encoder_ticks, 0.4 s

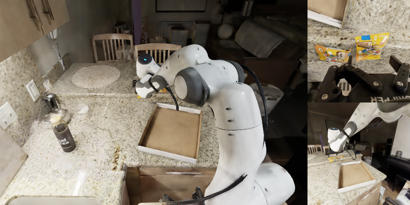R joints 18 34 4 -94 -29 157 43, 756 288 177, 54 4 -84, -6 100 0, 88. Camera -204 271 807, 79 -4 -62, -5 -100 0
2249,2430,2098,984,1712,3833,2534,88

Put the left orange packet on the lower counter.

2256,2439,2087,993,1701,3846,2546,88
